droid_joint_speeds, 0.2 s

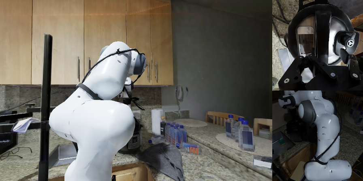R joints 24 32 31 -87 -16 113 -93, 450 515 285, 0 -2 -100, -48 -88 1, 66. Camera -81 -309 480, 61 79 4, 79 -61 -2

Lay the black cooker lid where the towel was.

[0.00, -0.01, -0.01, 0.00, 0.01, 0.01, -0.01, 0.21]
